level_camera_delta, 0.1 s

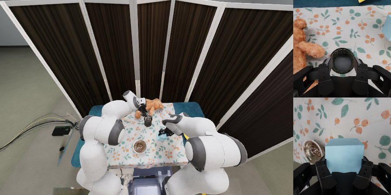R 156 999 485, -46 89 -6, 89 46 4, 60. L 4 928 686, 50 86 2, 3 1 -100, 45. Camera 1131, 1 71 70, 100 -1 0

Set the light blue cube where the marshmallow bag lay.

R514511474505501475460 L515526532498498528501
